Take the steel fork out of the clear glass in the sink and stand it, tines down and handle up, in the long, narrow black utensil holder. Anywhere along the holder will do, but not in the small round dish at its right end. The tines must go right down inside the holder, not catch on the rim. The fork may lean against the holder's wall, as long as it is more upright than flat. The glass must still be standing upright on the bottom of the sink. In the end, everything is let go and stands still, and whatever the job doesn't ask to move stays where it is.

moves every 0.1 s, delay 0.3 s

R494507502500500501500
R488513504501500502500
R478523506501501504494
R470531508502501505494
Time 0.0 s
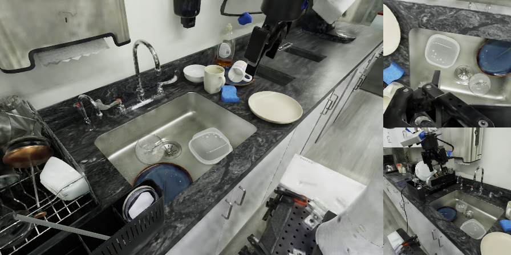C541 R540556368497599516437510423088e638498284

R470532506501501505495
R468534506501502505494
R466534506501502506494
R464535506501502506495
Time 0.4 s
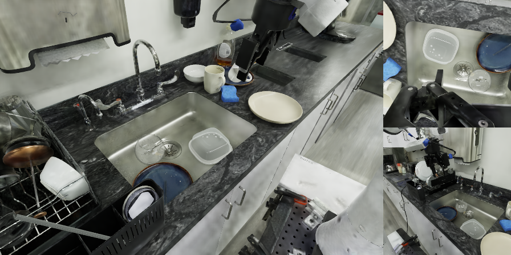C541 R535561371494598518437510423081e636496285

R472527503501502505500
R471527503501502505495
R469528504501502506495
R465532505501502507500
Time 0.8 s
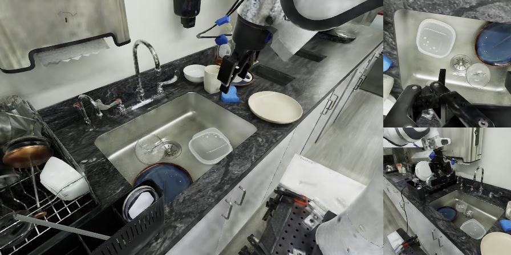C541 R527571374490597520436509424075e630493289

R472526503500502505500
R472528504500502505495
R469529505501502506495
R465532506501502507500
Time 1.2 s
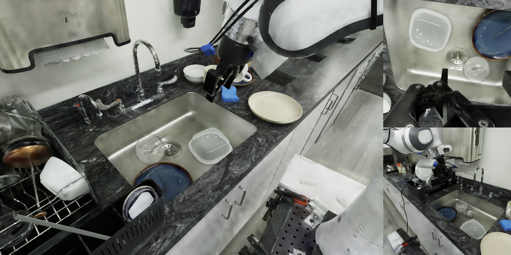C541 R519580376486596522435508424070e624491293

R473526504501502505500
R473528506501502505494
R471529508502502505494
R468532510503502506495
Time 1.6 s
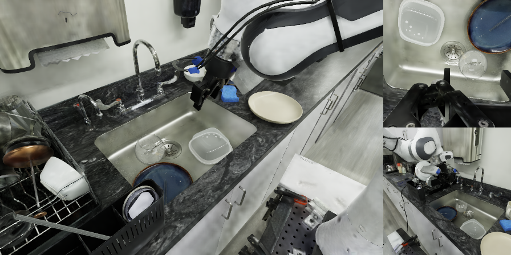C541 R511588377481595523434505425065e617489299

R475526509502502504500
R475528511503502505492
R473529513504502506492
R469532515504502508493
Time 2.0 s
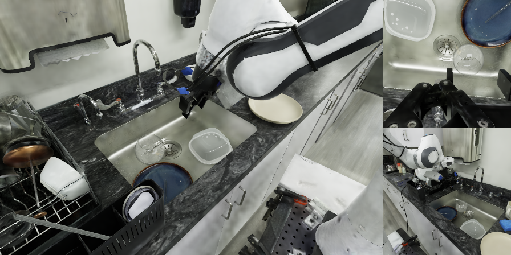C541 R503596379477594524433503425059e609488305

R475526511503502506500
R475529512501502504500
R473530513
R470533515
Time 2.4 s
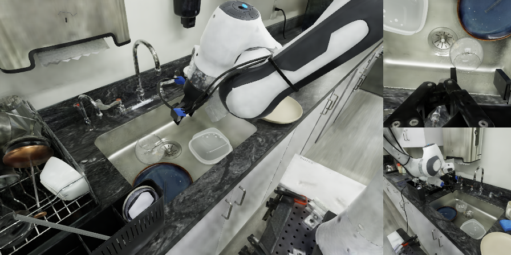C541 R496605381472592528432501426051e600488312

R474527513
R475527513
R478524513
R480521513
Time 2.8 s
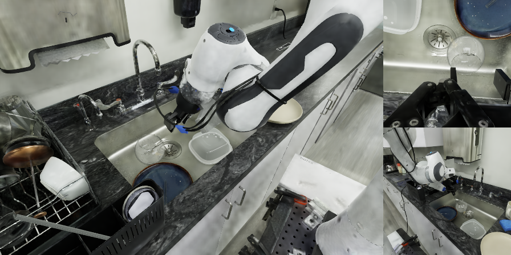C541 R491614384471591529432501427051e591490320

R483519513
R485516511
R487510507
R488508506
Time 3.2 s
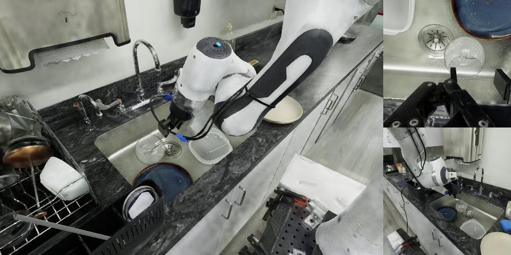C541 R487622386471591528432501427051e584493328

R489506505
R490506505
R490506505
R490507505
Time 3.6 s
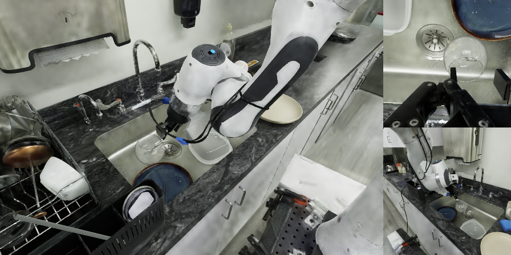C541 R485627388471592528431500427051e580496332

R491505505
R492503504
R493500504
R494499503
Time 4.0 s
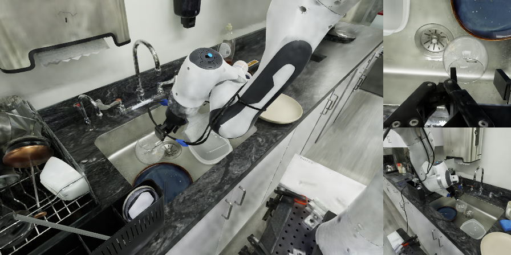C541 R484629389471592528431500427051e578497334

R495498503
R495498503
R496498502
R497499501
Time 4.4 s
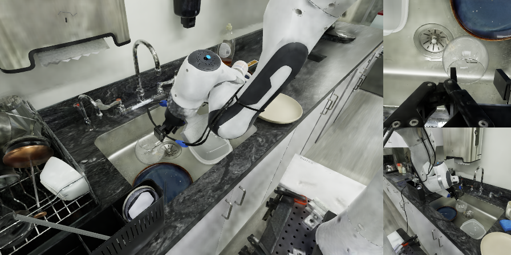C541 R483630389471591528431500427051e577498334

hold
hold
hold
hold
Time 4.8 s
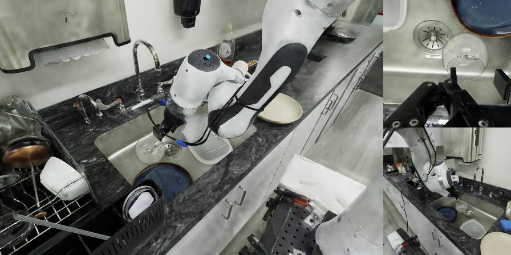C541 R482629390470591529431500427051e577498334

R498506502
R496513503
R493524505500499500500
R490530507
R490528506
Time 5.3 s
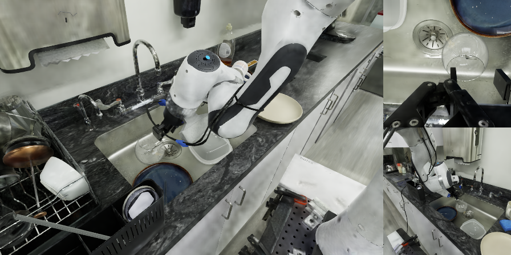C541 R482630390470591529431500427051e576498335

R489526507500499500490
R489521507500499500490
R490517507500500500492
R492514506
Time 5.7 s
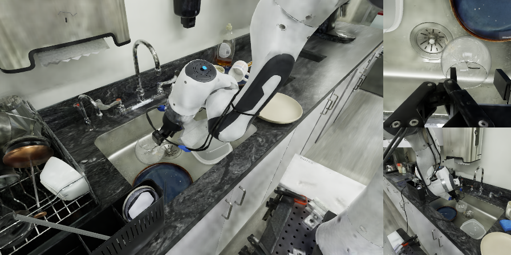C541 R480637391470591528432500427050e570502338

R493511505
R494509504
R495508504
R495508503
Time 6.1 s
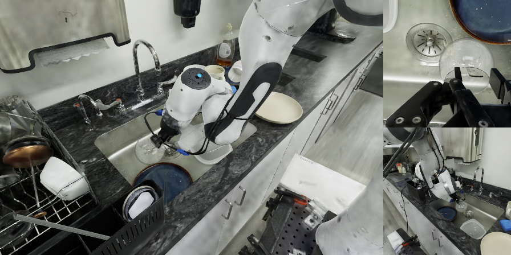C541 R478643393470591528432500426040e566506340

R495508503
R496506503
R497504502
R498501502
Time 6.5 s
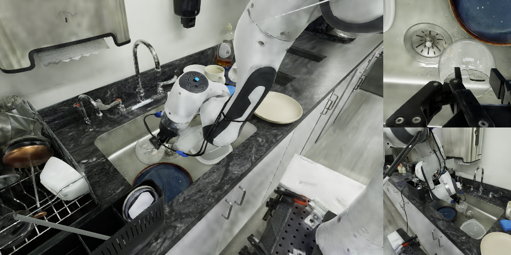C541 R477645394470591528432500427040e563508341

hold
hold
hold
hold
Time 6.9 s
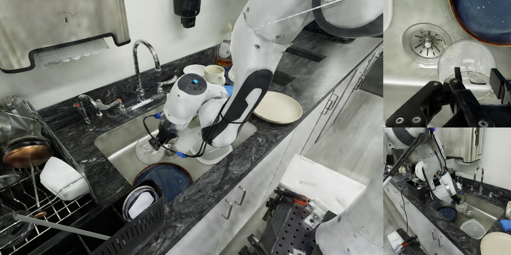C541 R476647394470591528432500426040e562509341

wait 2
R501500500500500500460
R501500500500500500460
R500500500500500500462
R500500499500500500471
R500500499500500500481
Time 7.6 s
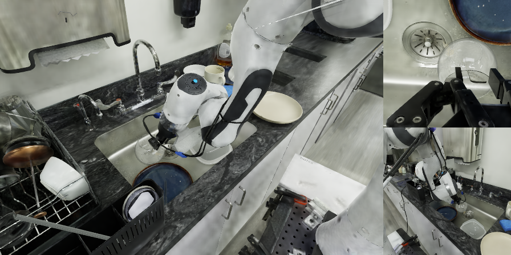C541 R476647394470591528432500427034e562509341

R500500499500500500482
R500500499500500500482
hold
hold
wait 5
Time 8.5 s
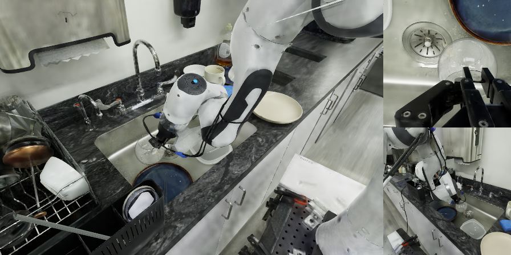C541 R476647394470591528432500427018e562509341

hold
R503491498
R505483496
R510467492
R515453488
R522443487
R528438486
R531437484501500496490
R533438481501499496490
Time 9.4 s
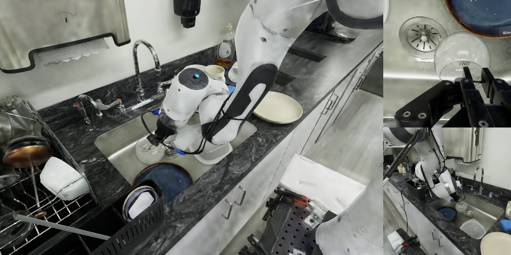C541 R475640393467590528432498427018e566506340

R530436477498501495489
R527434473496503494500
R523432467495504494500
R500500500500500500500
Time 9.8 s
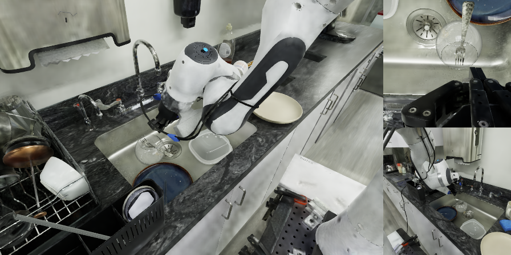C541 R477622389466590528431497428001e579496332

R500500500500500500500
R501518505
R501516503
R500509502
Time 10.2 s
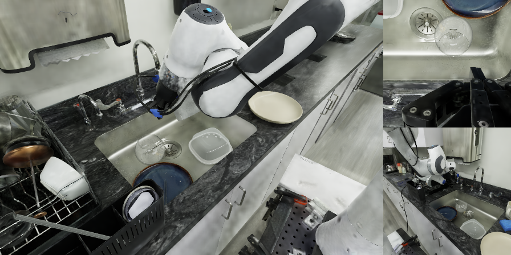C541 R478605384468590528428497430000e588491321

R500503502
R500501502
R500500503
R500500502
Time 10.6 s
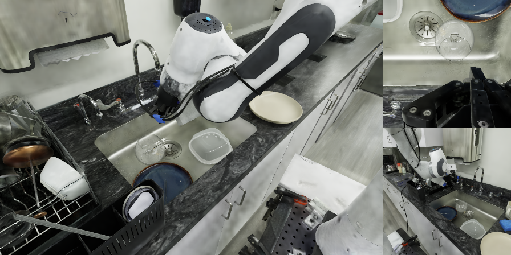C541 R479609385468591527428496431000e586491323

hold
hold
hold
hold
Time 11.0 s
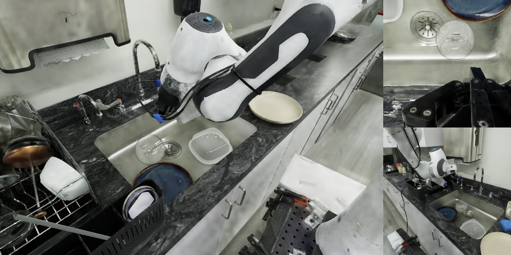C541 R479609385468591527428496431000e586491324

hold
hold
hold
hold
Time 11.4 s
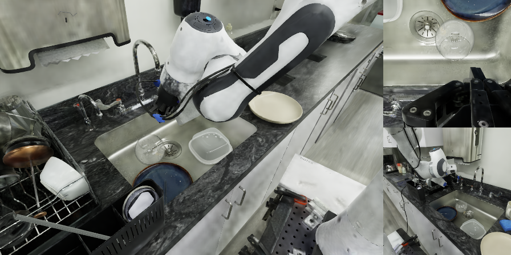C541 R479609385468591527428496431000e586491324

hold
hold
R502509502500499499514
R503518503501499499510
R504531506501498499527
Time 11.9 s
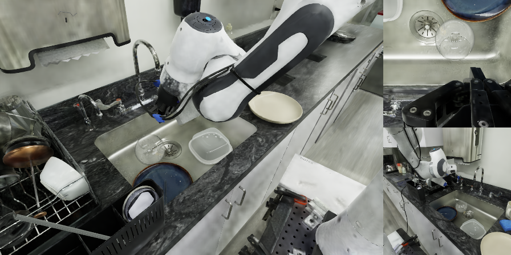C541 R479609385468591527428496430000e586492324

R505541508501498500518
R504539507501499500517
R503542507501499500526
R500543506501498500519
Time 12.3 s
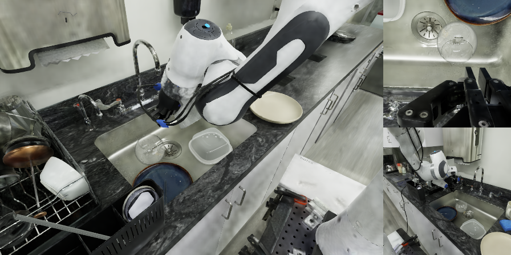C541 R480614386469591528431498428017e584493327

R496534504500499501518
R492535506500500501505
R489533507
R489526506
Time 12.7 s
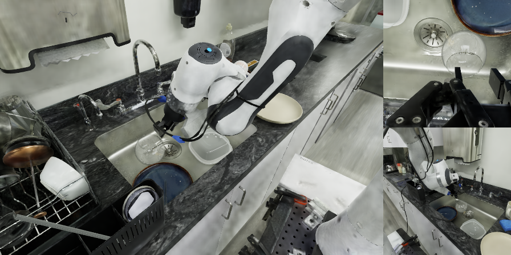C541 R482627389470591528434501425044e579497334

R487524505
R487521505
R488518505
R489516505
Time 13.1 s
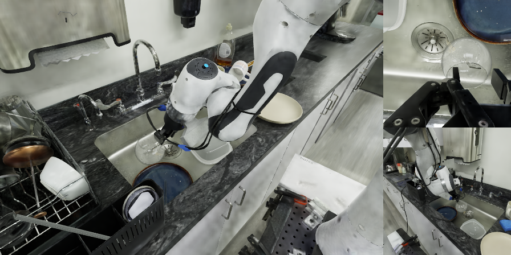C541 R481637391470591527435501424045e572502338

R491512503
R492509503
R493507502
R493507502
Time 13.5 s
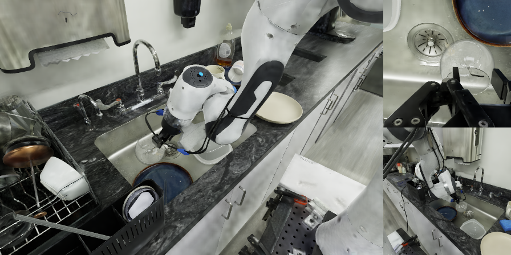C541 R479643393470591527435501424045e567506341

R493507502
R494508501
R494506501
R495503500
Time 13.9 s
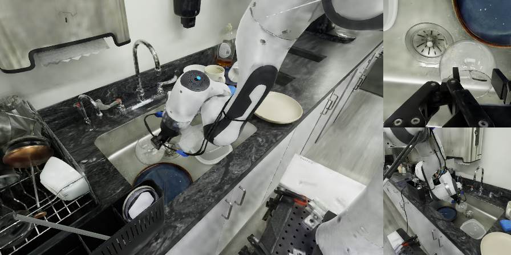C541 R478645394470591527434501424045e564508342

R496500500
R497498499
R498498499
R498498498
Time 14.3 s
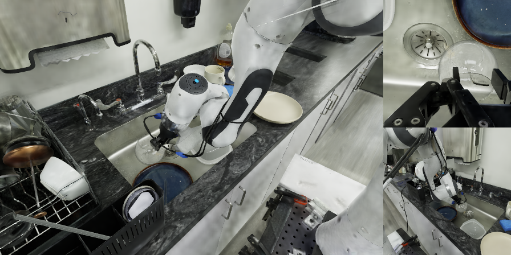C541 R477648394470591527435501424045e562510342

hold
hold
hold
hold
